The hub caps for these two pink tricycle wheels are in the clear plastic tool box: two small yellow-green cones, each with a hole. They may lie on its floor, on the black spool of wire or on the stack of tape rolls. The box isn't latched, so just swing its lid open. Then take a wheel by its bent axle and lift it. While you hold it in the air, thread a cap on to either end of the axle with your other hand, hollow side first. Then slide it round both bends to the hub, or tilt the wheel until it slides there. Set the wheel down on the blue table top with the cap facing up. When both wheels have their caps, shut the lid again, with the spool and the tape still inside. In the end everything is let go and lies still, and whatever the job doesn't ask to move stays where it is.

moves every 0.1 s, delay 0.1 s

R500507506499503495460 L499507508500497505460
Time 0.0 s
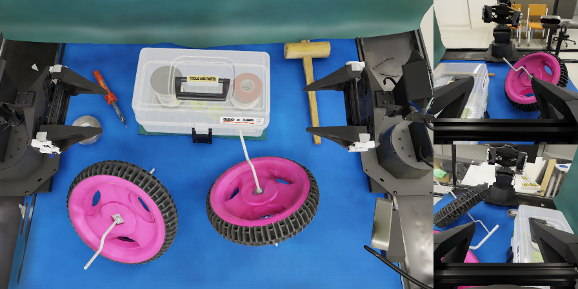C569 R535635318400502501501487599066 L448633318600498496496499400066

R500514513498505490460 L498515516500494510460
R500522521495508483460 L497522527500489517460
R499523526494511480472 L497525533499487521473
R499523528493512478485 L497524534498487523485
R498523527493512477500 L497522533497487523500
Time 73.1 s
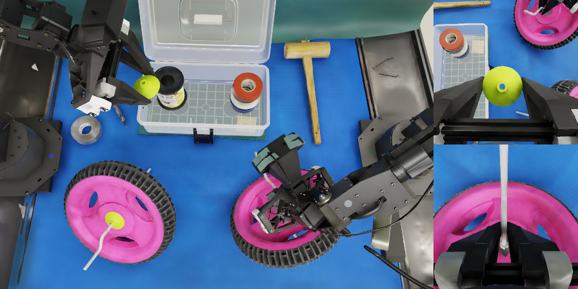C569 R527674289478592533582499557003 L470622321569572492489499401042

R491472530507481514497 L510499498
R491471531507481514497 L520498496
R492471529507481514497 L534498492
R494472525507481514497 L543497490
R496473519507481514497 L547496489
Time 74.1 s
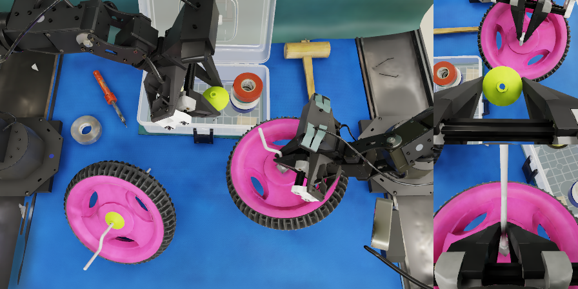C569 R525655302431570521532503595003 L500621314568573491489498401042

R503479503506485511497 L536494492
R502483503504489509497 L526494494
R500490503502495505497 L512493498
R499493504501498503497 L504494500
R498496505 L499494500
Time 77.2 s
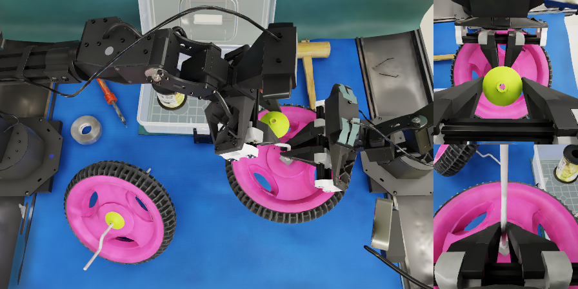C569 R526648303420559511514499599003 L520618302570571491488499401042

L503516500501500503500
L503516501501499503500
L503516501501499503500
L503516500501500503500
L502513499
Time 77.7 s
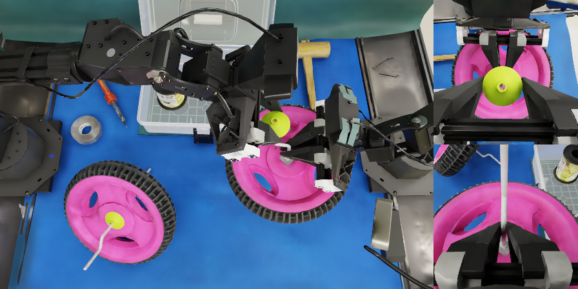C569 R526648303420559511514499599003 L520620302570571492489499401042

L501508499
L501504500
L500502501
hold
hold
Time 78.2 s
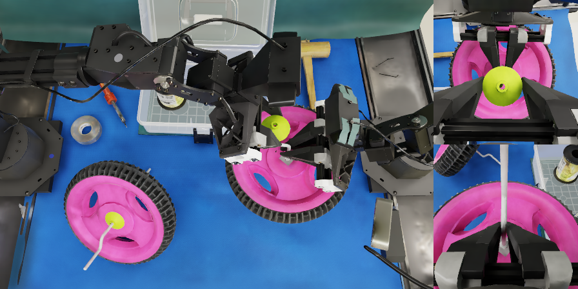C569 R526648303420559511514499599003 L521622302569572492489499401042

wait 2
L500500501
L499501502
L499503502
L499502502
L499501501
L499501501
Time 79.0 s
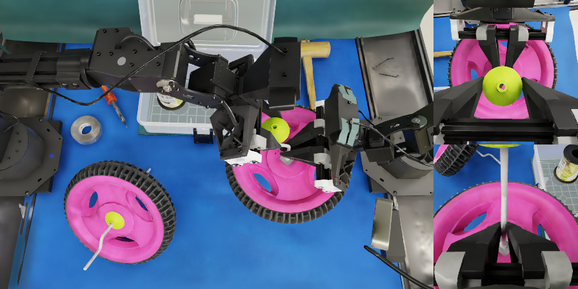C569 R526648303420559511514499599003 L521625302568573492489500401042

L499502502
L499500502
L499501501
L499501501
L499501501
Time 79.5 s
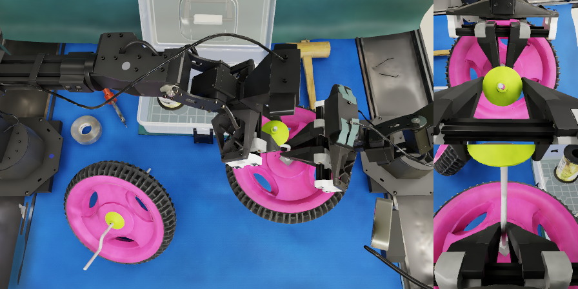C569 R526648303420559511514499599003 L521628302568573492489500401042

L499501502
L499501501
L499500502
L499497502
L498495502
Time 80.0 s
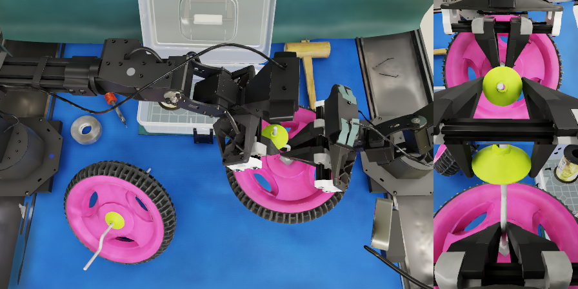C569 R526648303420559511513499599003 L522631302568573492489500401042

L498493502
L498493501
L498492502
L498493502
L498492501
L498493501
L499495500
L499497500
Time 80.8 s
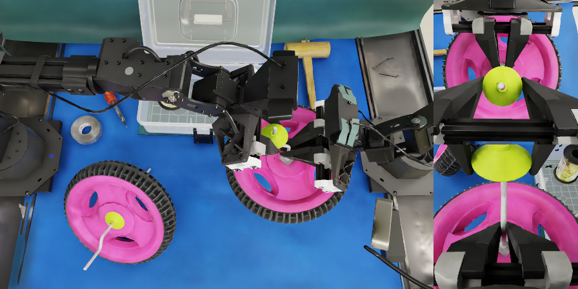C569 R526648303420559512513499599003 L521630302568573492489500401042

hold
hold
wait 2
L500500500500500500515
L500499500500500500515
L500500500500500500511
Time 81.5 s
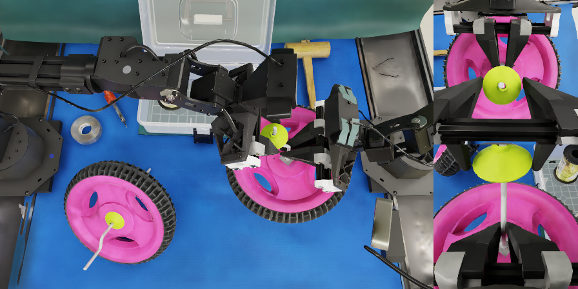C569 R526648303420559512514499599003 L521629302569572492489500401050

hold
hold
hold
hold
hold
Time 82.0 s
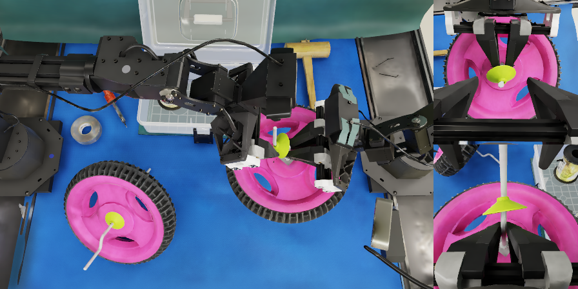C569 R526648303420559512514499599003 L521629302569572492489500401056

hold
R499500501500500502497
R497500501501500504497
R495500501501500507497 L500500500500500501495
R494502500502499509497 L500499500500500500495
R493503499503499509497 L499499500500500500489
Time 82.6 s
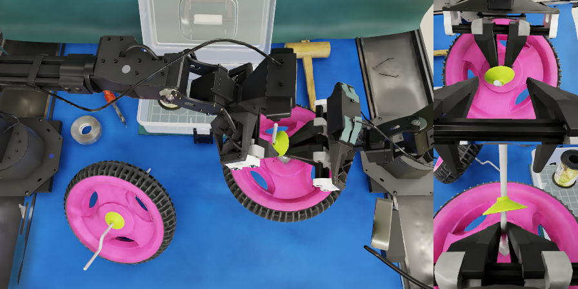C569 R525648304417554512515501599003 L521629302568573492489500401054

R493504499504498509497 L499497500500500500491
R492505498504498509497 L499496500500500500492
R493505497504497509497 L499496500
R493505497504498508497 L500496500
R493504498504498508497 L500495500
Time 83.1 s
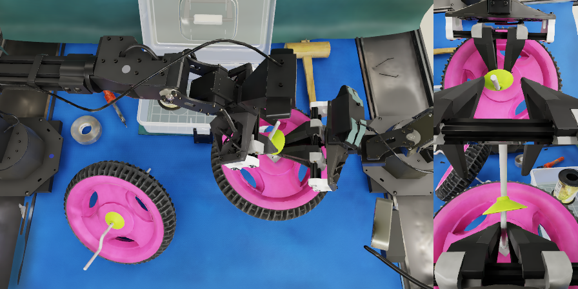C569 R521648304409540513515502599003 L521630302568573492489500401041

R493504499504498509497 L500495501
R493504500505499509497 L500495500
R493503501505499509497 L501496500
R493502502505500510497 L500496500
R493502502504500510497 L500498501
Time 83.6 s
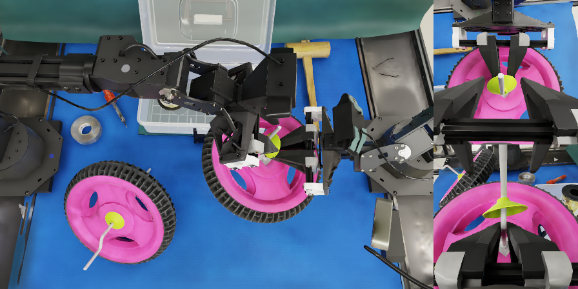C569 R518649303405528512513502599003 L521629302568573492489500401041

R493501503504501510497
R493500503504501510497
R493499503504501511497
R493499503504500511497 L500499500500500500460
R493499503503500511497 L500499500500500500460
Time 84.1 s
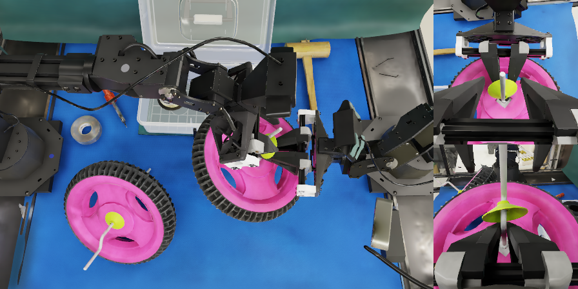C569 R515649303402513512513501599003 L521629302568573492489500401034

R495500503503500508497 L500499500500500500474
R497499503502501506497 L500500500500500500493
R499500502502501504497
R500499502502501503497
R501500502
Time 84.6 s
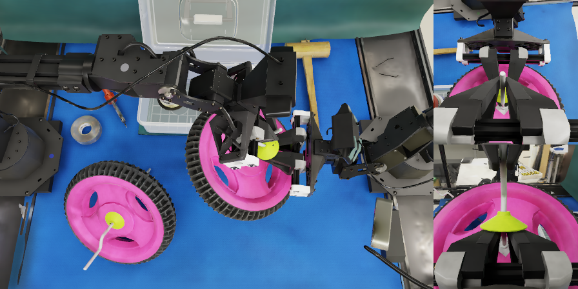C569 R512648304401504513513501599003 L520629302568573492489500401004

R501500502
R501500502
R501500502
hold
R501501501
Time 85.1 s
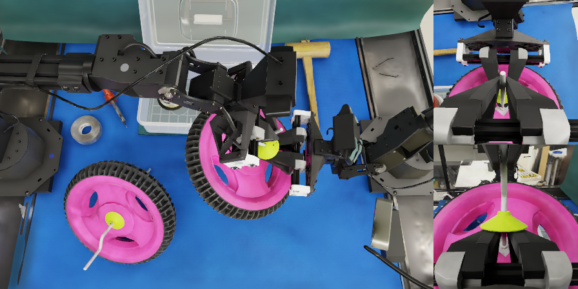C569 R512648304401503513513500599003 L521629302568573492489500401004

hold
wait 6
R500501500500500500540
R501501500500500499540
R500502499500500499540
R501502499499499499527
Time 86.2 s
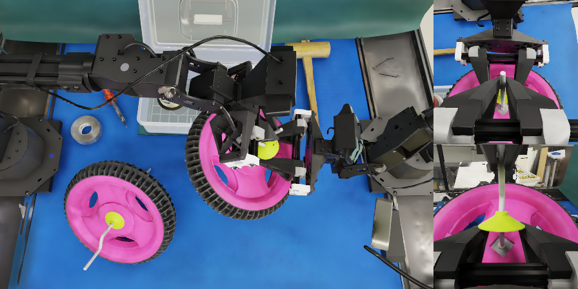C569 R513648305401502514514500599039 L521629302568573492489500401004

R500501499500499499514
R500501499500500500505
hold
hold
hold
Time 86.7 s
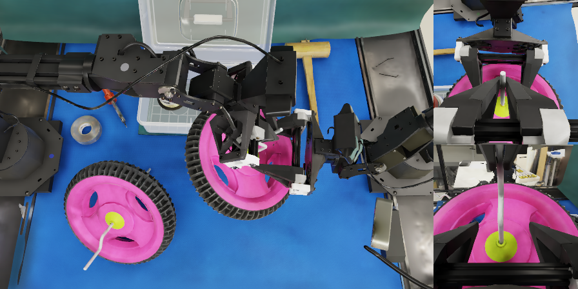C569 R513648305401502514514500599059 L521629302568573492489500401004

hold
hold
R500500499500499500460
R500500498500499500460
R500500499500499499460
R500500500500500499473
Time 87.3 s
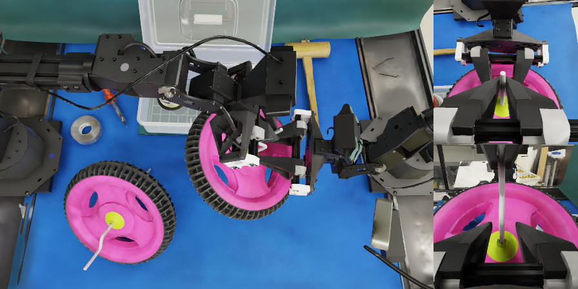C569 R513648305401503513513499599020 L521629302568573492489500401004

R500499500499500500487
hold
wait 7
L500500500500500500533
L500500500500500500533
L500501500500500500525
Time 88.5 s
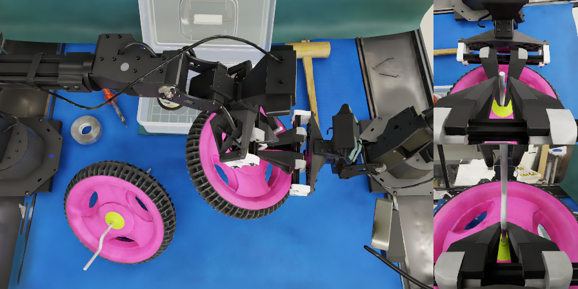C569 R513649304401504513513500599004 L521629303568573492489500401021

R500498500 L500500500500500500506
hold
R500498499
hold
L487495501
L475490503
L460493515501500501482
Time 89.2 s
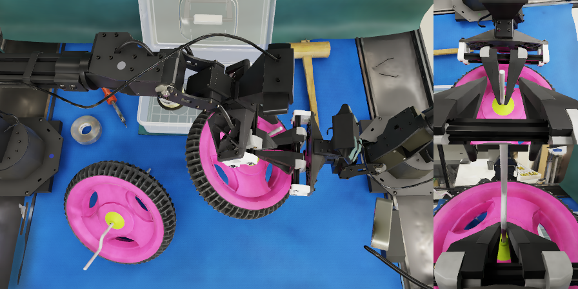C569 R513649304401504513513500599004 L519627303569572492489500401036

L452500526502501502482
R504499499500500495497 L452513539503501503478
R509500499499500489497 L456522548504500504487
R514500497497500481497 L458527550504499504495
R517501494495499476497 L458530548504498504500
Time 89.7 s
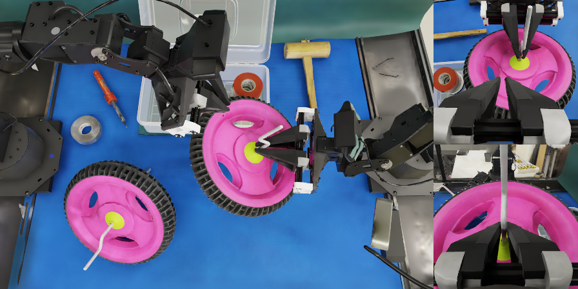C569 R515649306402512515514497599004 L499626316568573494487504401004

R518499491493499475497 L458529547504497503500
R517499492491500476497 L458529547503496503500
R511499490491500483497 L473524530501497503500
R509501489490503483497 L473524531501496503500
R509503489490505480497 L468527534502496502500
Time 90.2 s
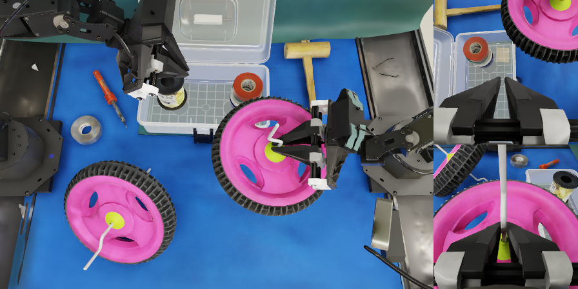C569 R523649306411544516515495599004 L483632335569573501491510401004

R505506488489510480497 L461530545503493502500
R500509487487514482497 L459531550503491502500
R494513486488518485497 L459532548503490502500
R491515486490519487497 L458532547503490502500
R488516487490520488497 L458532547503489503500
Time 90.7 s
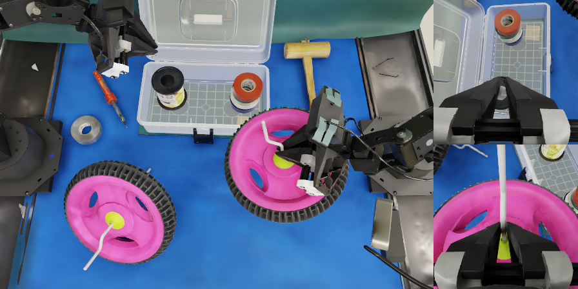C569 R525653304431568526537502593004 L466638354569571514501518402004

R487516487490521489497 L458533548502488503500
R487517488491521489497 L460535548502488503500
R487517490491522489496 L461536549501487503500
R487517491491522489496 L472541550499490503500
R486516492490523489496 L482546551497494503500
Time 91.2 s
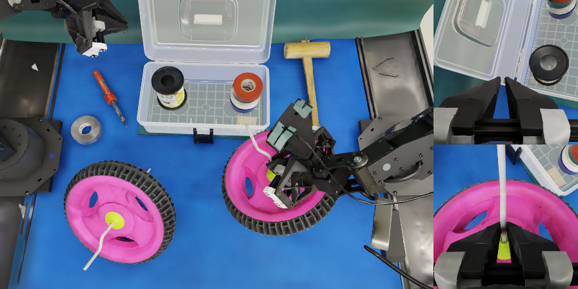C569 R522660300456582536566503575004 L449646376566569531517527405004

R486517492490523490496 L491551552495496503500
R486517492490523490497 L495553552494497502500
R489519493493517492497 L498543542495498501500
R491519494494512495497 L500533532495498500500
R493519495496506499496 L501522516495498500500
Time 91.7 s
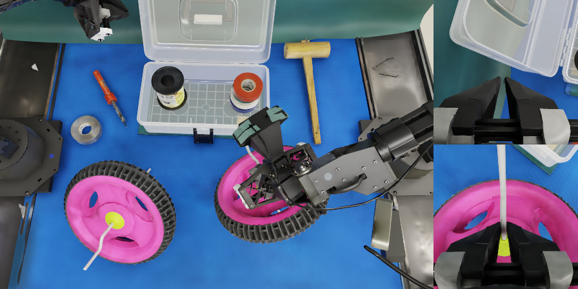C569 R519668298482591536586497551004 L445661397563570533519528406004

R493516496497503501496 L501516507496499501500
R494512497 L501513501496499501500
R497511499 L500513500496500501500
R498508500 L500512500497500501500
R498506500 L500512500496500501500
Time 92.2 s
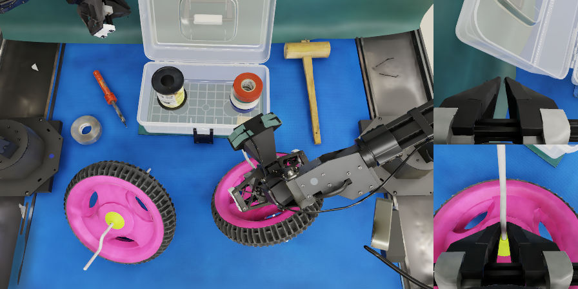C569 R518673297484592535588497548004 L445663399563570533520527406004

R498505500 L499510500497500501500
R498504500 L499506499
R497503500 L500502500
R498504500
R498503500
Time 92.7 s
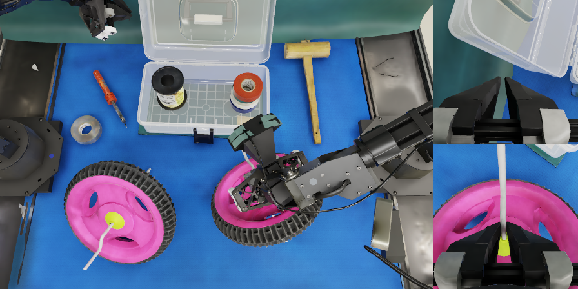C569 R517673297484592534588498548004 L445666399562572531520524405004

R500502500
hold
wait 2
R499500500500500500530
R500500500500500500530
R500500500500500500522
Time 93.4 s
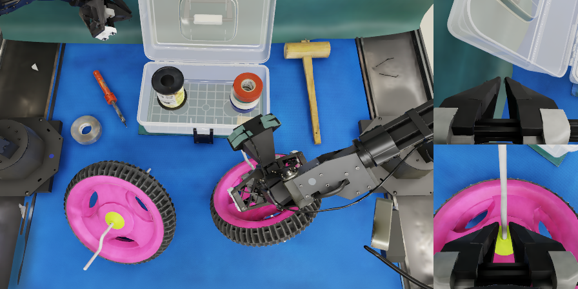C569 R517674297483592534588498547019 L445666399562572531520524405004

R500500500500500500505
hold
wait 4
R501490498
R501480497
R502459493
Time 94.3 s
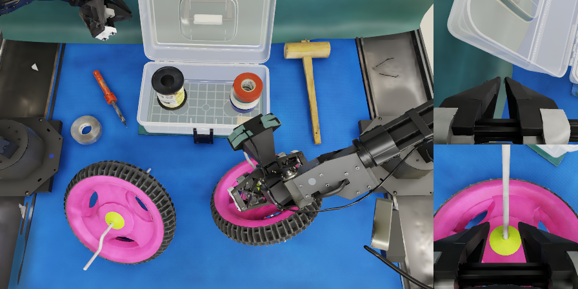C569 R518673297484592535588498547033 L445666399562572531520524405004

R503443490
R504432488
R505428487
R507443504496490500473
R510459521494483499473
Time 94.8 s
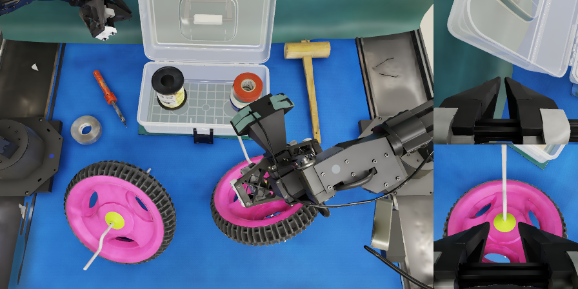C569 R519651295485593535588497548027 L445666399562572531520524405004

R512479544492478502485
R513495559491476504500
R514503564494476507500
R514507564496478510500
R514507562500480512500
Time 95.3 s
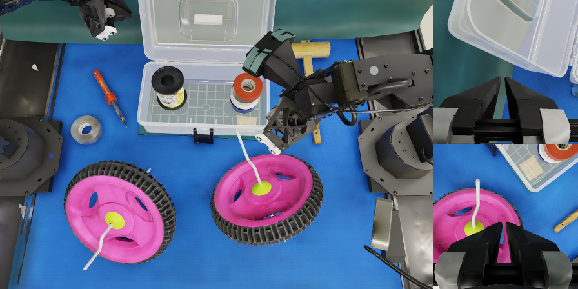C569 R524644317472594518565504576003 L445666399562572531520524405004

R513507562503483514500
R512507562508485514500
R511508562512487515500
R512508563517489513500
R512508564519491512500
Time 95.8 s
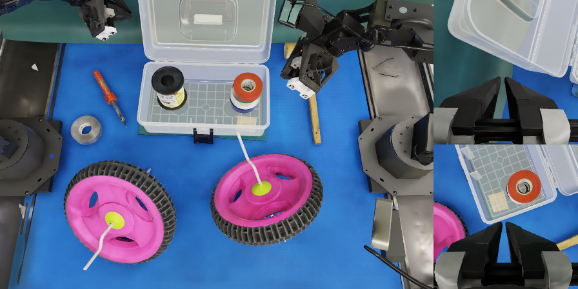C569 R531648346451585519540503592003 L445666399562572531520524405004

R512508564522492509500
R511508564523493507500
R509517561515496504500
R507529559506500502500
R506538557
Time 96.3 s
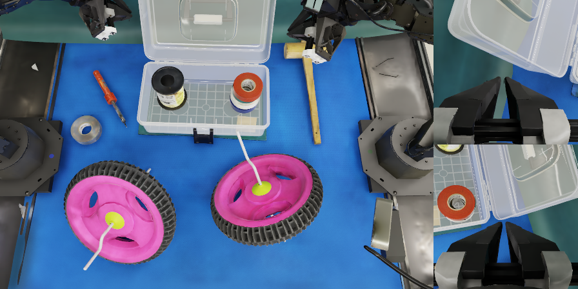C569 R537652374440572536527476593003 L445666399562572531520524405004

R506539557498503502500
R504530545498503503500
R501519534498503503500
R497508519498502503500
R496501509
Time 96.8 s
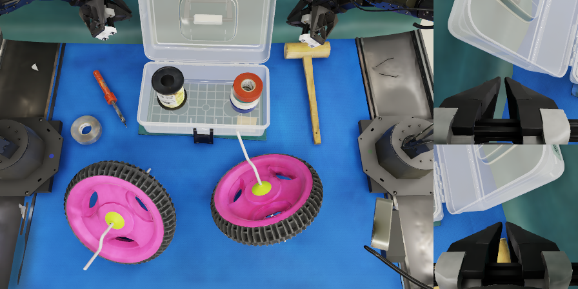C569 R541666393441572536528476593003 L445666399562572531520524405004

R496498504
R497497503
R497498502
R497498502
R498498502
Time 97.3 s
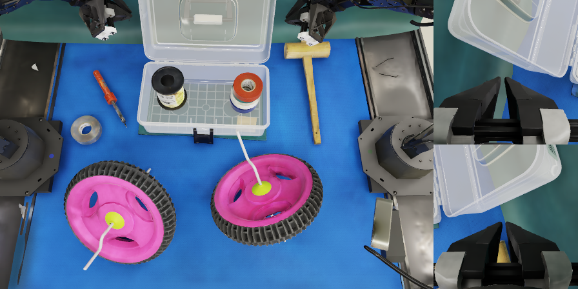C569 R541666394440572536529477593003 L445666399562572531520524405004

R498499501
hold
hold
hold
R492501501 L506501501
R484501503 L513502501
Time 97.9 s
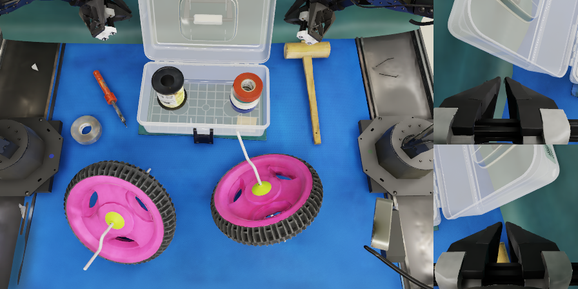C569 R540666395440571536530478593003 L445666400562572531520524405004

R480502502500499500500 L517503499499501500500
R479501499499498500500 L518503497
R482500499 L517502497499502499500
R484501498499498500500 L516501497
R487500499 L513500497
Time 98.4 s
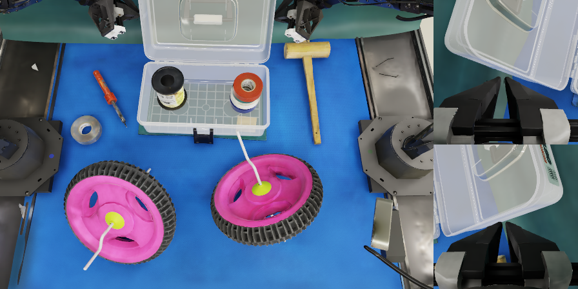C569 R534667397440571535529478593003 L450667400562572531520524405004

R488499497 L512500497
R488497495 L512498495
R489496494 L512498494
R489496493 L512498492499503499500
R489496493 L512498492499503499500
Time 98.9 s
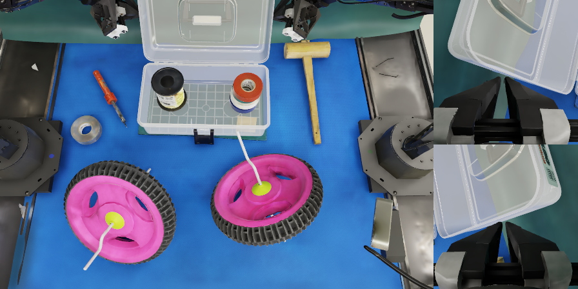C569 R533668398441572535529478593003 L450667401562572532521524405004

R489496493 L512497493
R489496493 L512497493
R489496493 L512497492
R489495493 L512497492
R489496493 L512497492
R489493489 L511494488499502498500
R488489485500497502500 L511491485499503498500
R487480472500496503500 L511482471499504498500
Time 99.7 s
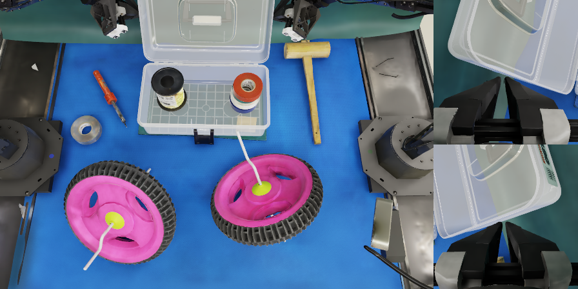C569 R533668398441572536530479593003 L450667401561572531521523405004

R487473459499495503500 L510474458499505498500
R487473446498494503500 L510474446498506498500
R486477439498492502500 L510480439497508498500
R486486435498492502500 L509489435497507498500
R485493432497493501500 L508496433496506499500
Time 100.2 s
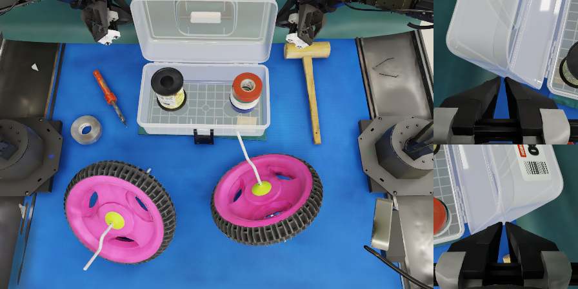C569 R532660385439572533529482594002 L450659388563572529520521404003

R486504432495495499500 L508507432495504501500
R486511433495496498500 L509514433494502503500
R486520437494497497500 L509522438493500504500
R486526440494497497500 L509529440492500504500
R487530448494497497500 L508533448492499503500
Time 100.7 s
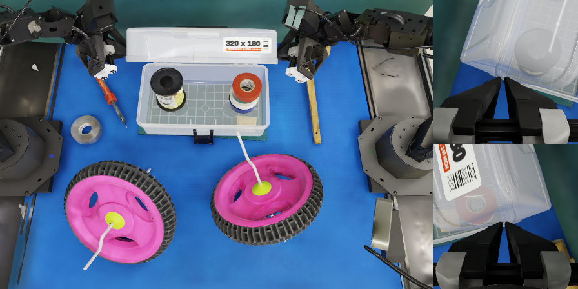C569 R531664363442577528532490594002 L448663367559576526526513404003

R488530455495498498500 L508533455493498502500
R489525467496499500500 L508527466494497500500
R489520474497499501500 L508523474495498499500
R490513481498499502500 L507516481496499499500
R491508485499499503500 L507512485497499498500
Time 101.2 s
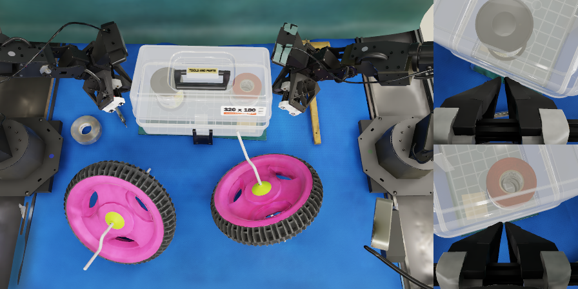C569 R530676351448582523535496594002 L448676354553582522534503406003

R491502487500498503500 L508505490
R491500489500497503500 L508501492
R496499489500497503500 L502500494500500497500
R502499488500498503500 L497501494499499498500
R511485488500499503521 L488486494499499498521
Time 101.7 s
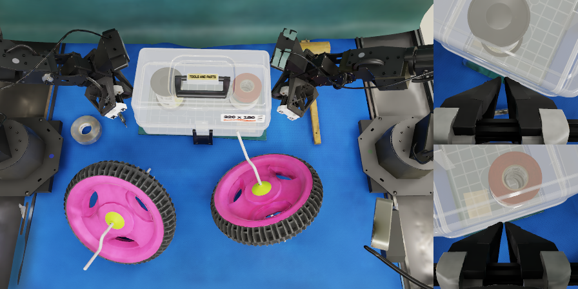C569 R530678349448582522537498593002 L448678352553582522537501407003

R521472490500500501521 L479475495499498499521
R524457494500501500540 L475461496499499501540
R523449497500500499532 L477451499500499501532
R516454500501500500532 L485455500500500501531
R512465501501500500517 L490466500500501501516
